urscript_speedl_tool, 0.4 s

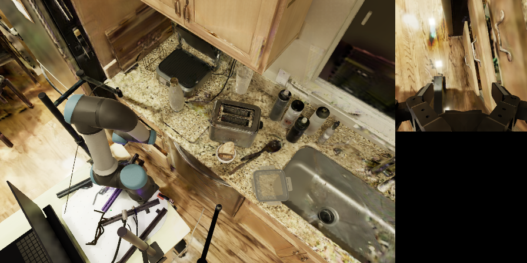R -424 1467 801, -16 96 24, 75 -4 66, 85. Camera 1435, 0 89 46, 100 0 0

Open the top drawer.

speedl(in_tool([0.003, -0.012, 0.011, 0.01, 0.01, -0.03]), a=5)
rq_move(0)
